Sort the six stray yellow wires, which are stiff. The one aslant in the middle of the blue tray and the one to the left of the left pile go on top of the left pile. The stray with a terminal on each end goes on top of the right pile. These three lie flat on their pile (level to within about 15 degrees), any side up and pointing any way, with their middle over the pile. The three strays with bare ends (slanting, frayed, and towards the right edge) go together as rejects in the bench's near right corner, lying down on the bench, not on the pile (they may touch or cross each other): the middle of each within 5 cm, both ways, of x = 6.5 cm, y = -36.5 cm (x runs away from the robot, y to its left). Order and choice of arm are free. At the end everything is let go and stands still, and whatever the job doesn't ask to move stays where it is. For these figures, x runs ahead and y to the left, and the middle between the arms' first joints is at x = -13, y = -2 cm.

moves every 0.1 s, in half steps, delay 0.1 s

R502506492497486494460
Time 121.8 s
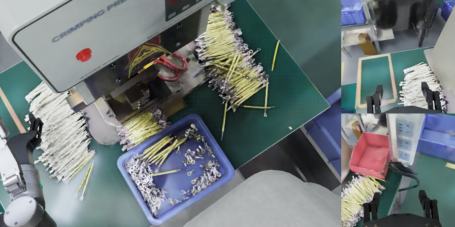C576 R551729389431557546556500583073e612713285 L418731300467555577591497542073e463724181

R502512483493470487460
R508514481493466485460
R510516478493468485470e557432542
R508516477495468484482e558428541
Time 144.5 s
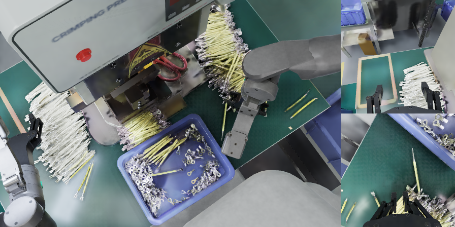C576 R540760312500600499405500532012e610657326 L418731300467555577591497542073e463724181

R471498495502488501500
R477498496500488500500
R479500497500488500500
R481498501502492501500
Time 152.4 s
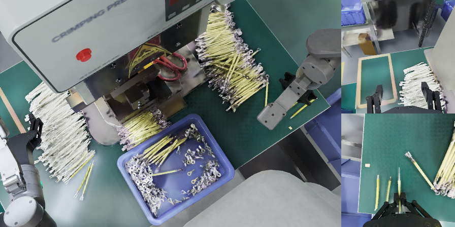C576 R570765322500600501426499567006e635655305 L418731300467555577591497542073e463724181

R503504499500500500505
R504504497
R504504497
R504504497
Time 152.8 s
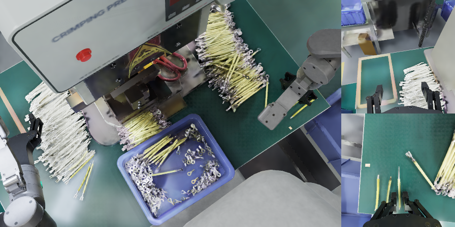C576 R570766322499600501426499567012e635655304 L418731300467555577591497542073e463724181

hold
hold
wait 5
R500486500
R500472500
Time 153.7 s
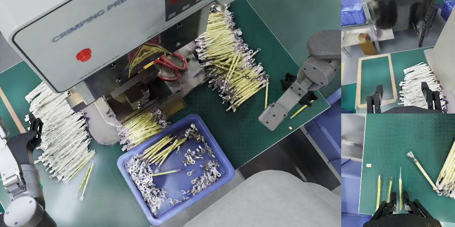C576 R571766322500600500426500567012e635655304 L418731300467555577591497542073e463724181

R485470503499486502500
R475478504499472502500
R468482505501466503500
R464484503501466503500
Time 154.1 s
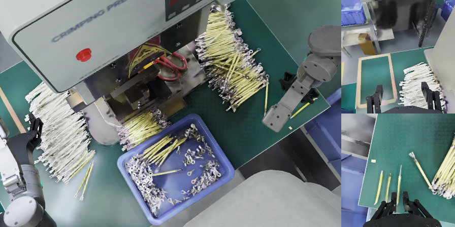C576 R568761322500600499416500554012e635654305 L418731300467555577591497542073e463724181

R461490501499468502500
R461494501499468502500
R477494505500480500500
R482496504500484500500
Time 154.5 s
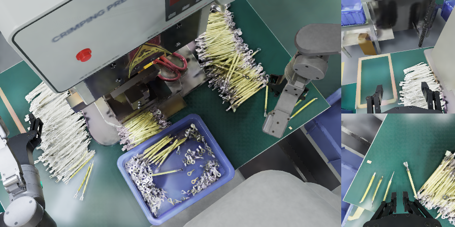C576 R562760321499600498407500537012e631654310 L418731300467555577591497542073e463724181

R477498504500482500500
R477498504500482500500
R482498504502486501500
R484498505502484501500
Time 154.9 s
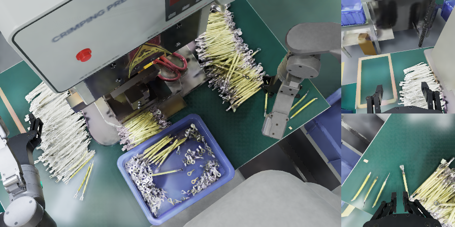C576 R559760321499600497404500527012e628654313 L418731300467555577591497542073e463724181

R483498502499482502500
R482498504499482502500
R484498505500484500500
R488496505502492501500
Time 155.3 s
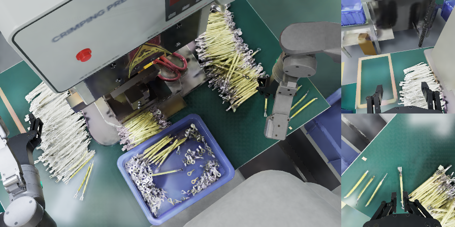C576 R557761321500600496401500513012e626654315 L418731300467555577591497542073e463724181

R494496503
R496496503
R496496503
R496496503
R496496503
R497498501
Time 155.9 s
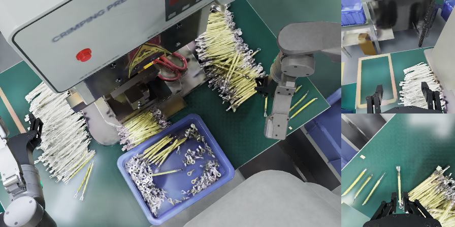C576 R556760322499600497401500513012e625654316 L418731300467555577591497542073e463724181

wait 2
R498504499
R497510496
R499512493
R504516493
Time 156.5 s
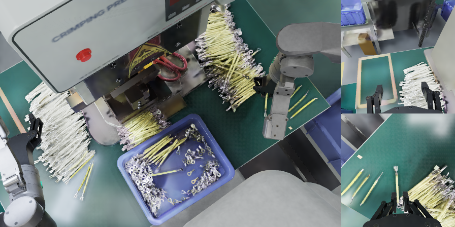C576 R555761322498600498401499513012e625654316 L418731300467555577591497542073e463724181

R504516493
R504516493
R503516495
R505518496
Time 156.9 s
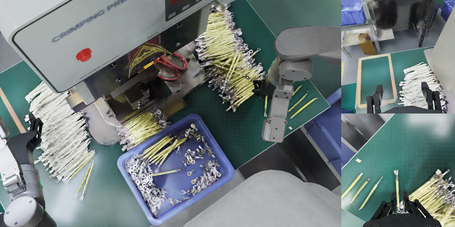C576 R555763321498600497401499513012e624655317 L418731300467555577591497542073e463724181

R504516497
R504512497
R504510497
R505512496
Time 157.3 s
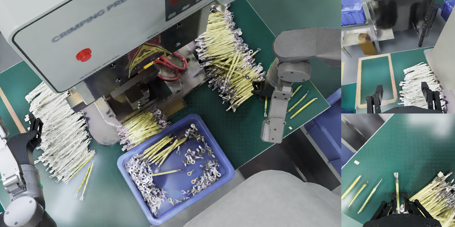C576 R555765321498600497401499513012e623655318 L418731300467555577591497542073e463724181

R504512497
R504512497
R504512497
R500500500
